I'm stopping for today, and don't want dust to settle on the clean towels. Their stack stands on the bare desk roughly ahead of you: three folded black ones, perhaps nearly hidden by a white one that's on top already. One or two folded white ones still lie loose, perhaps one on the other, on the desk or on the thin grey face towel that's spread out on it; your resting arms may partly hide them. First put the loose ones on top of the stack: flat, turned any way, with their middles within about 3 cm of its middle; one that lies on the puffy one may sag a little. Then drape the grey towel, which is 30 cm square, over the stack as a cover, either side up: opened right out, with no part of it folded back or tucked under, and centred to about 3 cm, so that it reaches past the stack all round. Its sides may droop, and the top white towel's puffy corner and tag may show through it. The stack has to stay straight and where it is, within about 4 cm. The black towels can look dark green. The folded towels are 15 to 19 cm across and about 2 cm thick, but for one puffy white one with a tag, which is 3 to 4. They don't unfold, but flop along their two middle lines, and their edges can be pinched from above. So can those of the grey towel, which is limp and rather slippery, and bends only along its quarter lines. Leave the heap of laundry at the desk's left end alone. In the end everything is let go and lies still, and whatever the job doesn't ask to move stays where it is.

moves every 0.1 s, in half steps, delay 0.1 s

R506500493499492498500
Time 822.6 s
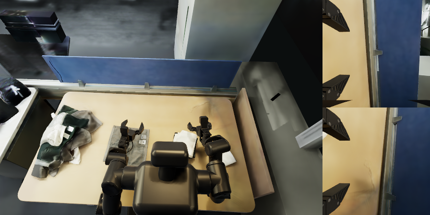C556 R570790415492560580599499511108e586782295 L455793419519528594598500481108e435783273

R513502489499484498500
R530502481498476493490
R536506474494468490490
R543506472494466490486e631428464
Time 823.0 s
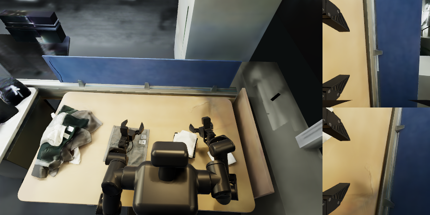C556 R571790412481561577596497526105e597777292 L455793419519528594598500481108e435783273

R543506472494466490490e624416460
R547512469495466488488
R541510469495466488492
R542514467493466488488
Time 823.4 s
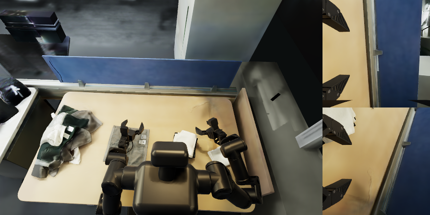C556 R578790407465564568586493551090e619762285 L455793419519528594598500481108e435783273

R541510469494466490491
R543510470494466490488
R541512469492466490492
R541510471494466490489
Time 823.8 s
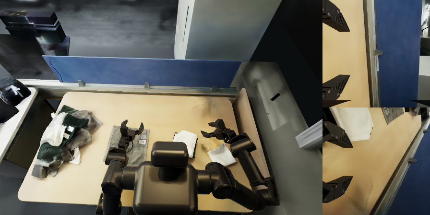C556 R584791401452568555569491572077e630748281 L455793419519528594598500481108e435783273

R538510473494466490492
R539512471494466490489
R536510472494466490493
R536512472494466492491
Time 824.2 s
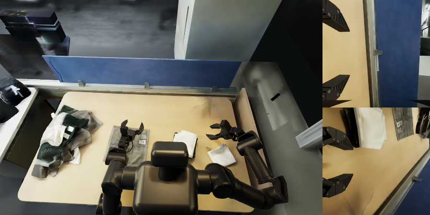C556 R591792395444573539547490587065e635739282 L455793419519528594598500481108e435783273

R534512474496464493494
R534518472496466491492
R532518471494466490495
R528516472494464492494
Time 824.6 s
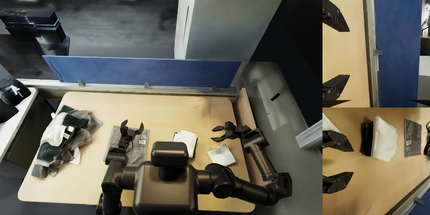C556 R597794388440577521522491597057e638733287 L455793419519528594598500481108e435783273

R530516473496464493500
R528518470496464493500
R528520470494466490500
R528520472494466490500
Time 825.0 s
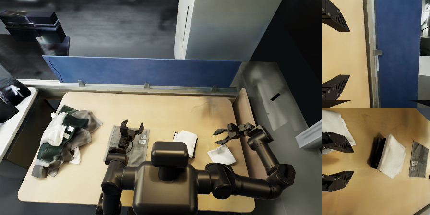C556 R602798382441581503495493600052e640727295 L455793419519528594598500481108e435783273

R525516476496470493500
R518510488497480495500
R507506496501484498495
R508506494501484498495
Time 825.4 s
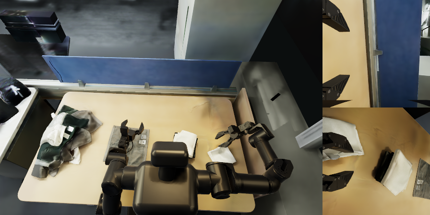C556 R606801377446583489476498597052e639727301 L455793419519528594598500481108e435783273

R508506492499486498500
R506506493499488498500e498502516
R503504495501490498500e500492515
R508504492499490498500
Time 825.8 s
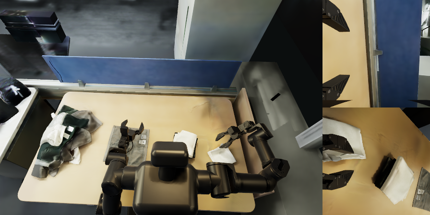C556 R607803375449584483466499594048e638731303 L455793419519528594598500481108e435783273

R511504490499488498500
R505506495500492500500
Re502492509
Re503486505
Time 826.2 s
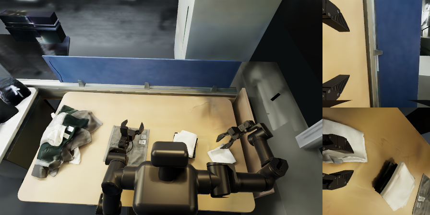C556 R609803373451585479460500592048e637732305 L455793419519528594598500481108e435783273

hold
hold
hold
hold
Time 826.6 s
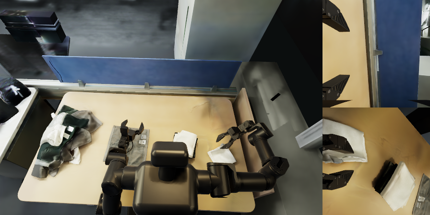C556 R609803373451585479460500592048e638731306 L455793419519528594598500481108e435783273

hold
R496510501
R493524502
R493536502
R496538501
R498532501e495506511
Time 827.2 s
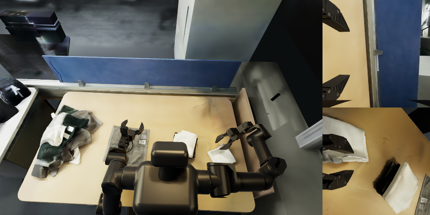C556 R608808373451585479460500592048e637734307 L455793419519528594598500481108e435783273

R498526501e499498512
R502518501
R502514501
R499514502
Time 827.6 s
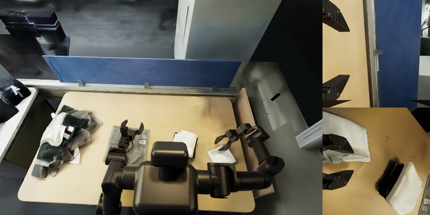C556 R608813373451585479460500592048e636735308 L455793419519528594598500481108e435783273

R499514502
R498512499
R498510499e503490505
R499508498e503486505
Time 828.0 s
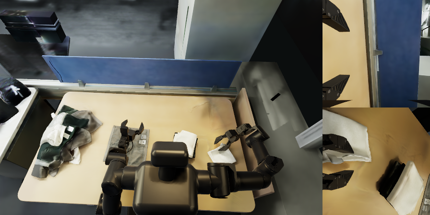C556 R608814374451584479460499592048e635736309 L455793419519528594598500481108e435783273

R501504498
R499502498499500498460
R499500498499500498460
R498502499500500500461
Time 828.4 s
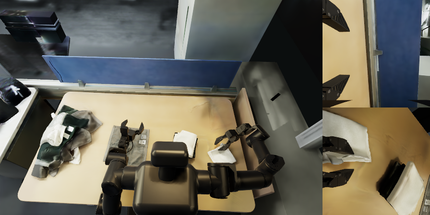C556 R608814374451585479460500592031e636734309 L455793419519528594598500481108e435783273

R500506500500500500478
R501508496498500499488
R501508496498500499488
R501508496498500499488
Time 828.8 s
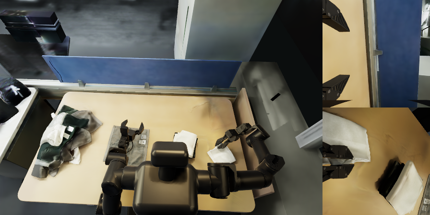C556 R608813374451585479460499592013e636733309 L455793419519528594598500481108e435783273

R502496494
R502488492
R503482490
R504484493499500498490
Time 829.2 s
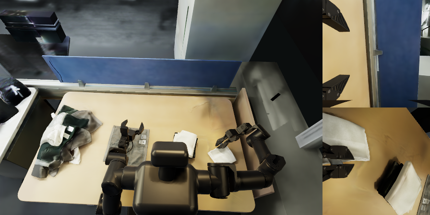C556 R608812373451584479460500592010e637732309 L455793419519528594598500481108e435783273

R504474493501500498493
R504462491500500500493
R509454482500500500493
R512454476
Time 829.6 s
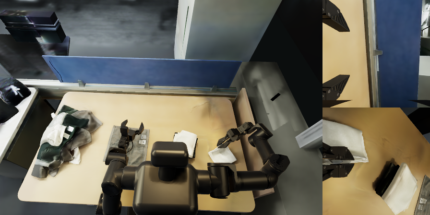C556 R609806372451584479460500592009e639727307 L455793419519528594598500481108e435783273

R510472484
R504494493
R497506497
R498508499
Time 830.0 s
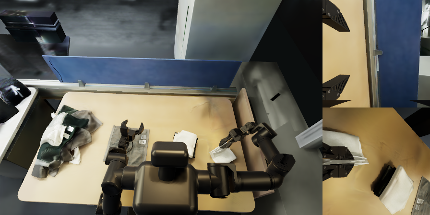C556 R610801369451585479460500592009e640721304 L455793419519528594598500481108e435783273

R500500500
R500500500
hold
hold
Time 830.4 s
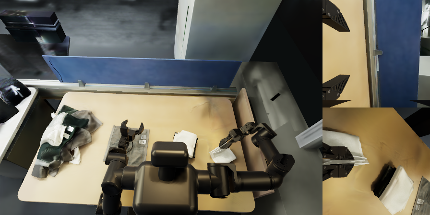C556 R610802369451585479460500592009e640721304 L455793419519528594598500481108e435783273

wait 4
R502480494
R503460488500502500493
R507438481501506498493
R507430473499506498493
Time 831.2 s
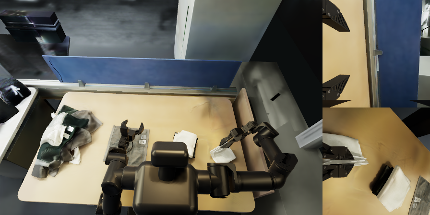C556 R610796368450584480461499592009e641715303 L455793419519528594598500481108e435783273

R510426470
R508426471498504499493
R505424472500506500493
R503422474501506498493
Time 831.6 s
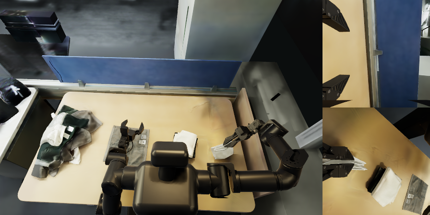C556 R611781363450584482465499594009e641696298 L455793419519528594598500481108e435783273

R483424477499512498493
R464424480499516498493
R448446486499518498493
R437468494501518498493
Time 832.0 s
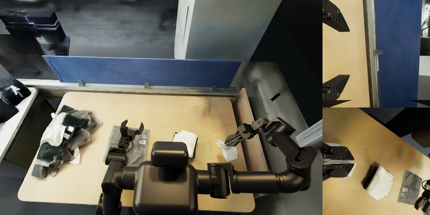C556 R606766360449585486474500596009e636679292 L455793419519528594598500481108e435783273

R439480494500514500493
R436486498500514500493
R431494503500518500493
R429496502498516499493
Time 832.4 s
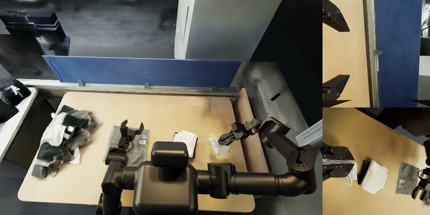C556 R594762360448585493486499599009e631669288 L455793419519528594598500481108e435783273

R429496502498516499493
R427496504500516500493
R430498500500514500493
R430498500498514499493
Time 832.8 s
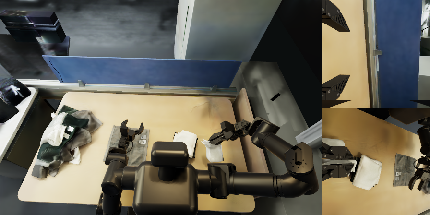C556 R579761362447585500499499600009e626663287 L455793419519528594598500481108e435783273

R427498502498516499493
R429498502498516499493
R430500500499516498493
R430500500501516498493
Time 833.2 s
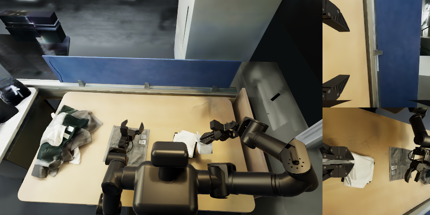C556 R565760363447584507512500599009e623659288 L455793419519528594598500481108e435783273

R430500498498512499493e491490518
R462502496498506499493e498498514
R465500499500504500493
R462500502500510500493
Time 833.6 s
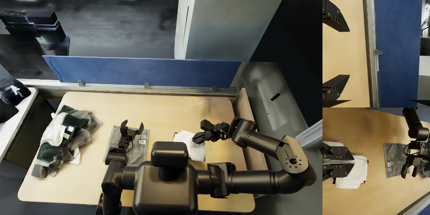C556 R554760364448584511520500598009e621656291 L455793419519528594598500481108e435783273

R461500498499508498493
R470502496499506498493
R478504498e496496515
R488504497e502502509
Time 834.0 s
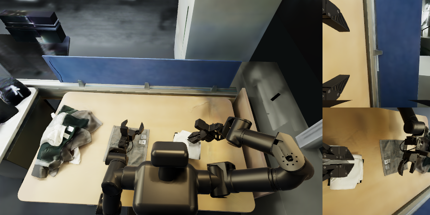C556 R547760365449585515526499597009e618654294 L455793419519528594598500481108e435783273

R488502499498502499493
R486502498500504500493
R484502498500504500493
R485502496
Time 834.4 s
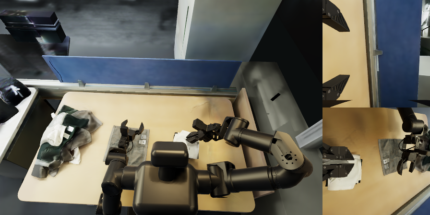C556 R545760365449584516528499596009e618653296 L455793419519528594598500481108e435783273

R486502498498504499493
R490504497
R497504497
R501504496
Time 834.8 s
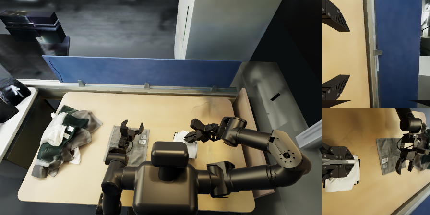C556 R542760365449584516530500595009e617652297 L455793419519528594598500481108e435783273

hold
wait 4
R500486500498500493493
R500470500497500487493
R487462511497498481493
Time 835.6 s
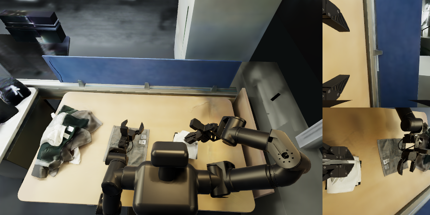C556 R542759364452586514531501595009e613650297 L455793419519528594598500481108e435783273

R475464516496498476493
R455480523496498474493
R441496526494496474493
R437504527492496475493e399476571
